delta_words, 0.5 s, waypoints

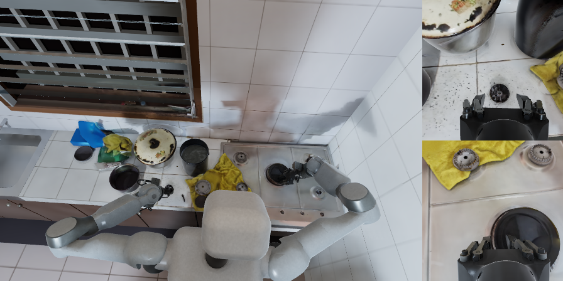R 407 1314 580, -39 91 14, 20 -6 98, 31. L -262 1286 523, 8 87 49, 99 0 -15, 66. Camera 1351, 0 83 55, 100 0 0

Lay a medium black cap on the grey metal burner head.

R left 9 up 45 near 1 tipaway 0 open 2 L right 0 open 1
